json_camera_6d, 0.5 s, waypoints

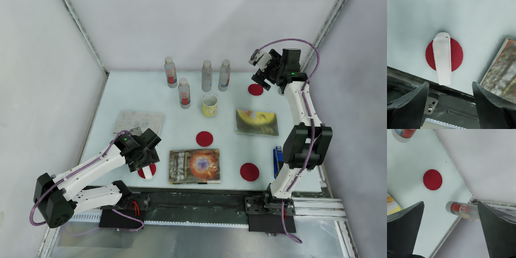R 327 -251 936, -24 -43 87, 53 -81 -25, 87. L -204 146 906, -11 16 98, 93 -34 16, 69. Camera 950, -3 -50 -86
{"right": {"position": [0.327, -0.251, 0.936], "rotation": [-0.811, -0.407, -0.420, 0.534, -0.808, -0.248], "gripper": 0.087}, "left": {"position": [-0.204, 0.146, 0.906], "rotation": [-0.360, -0.926, 0.114, 0.926, -0.341, 0.162], "gripper": 0.069}}

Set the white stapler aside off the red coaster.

{"right": {"position": [0.327, -0.251, 0.936], "rotation": [-0.809, -0.405, -0.425, 0.534, -0.809, -0.246], "gripper": 0.087}, "left": {"position": [-0.219, 0.144, 0.901], "rotation": [-0.389, -0.919, 0.062, 0.909, -0.371, 0.190], "gripper": 0.069}}
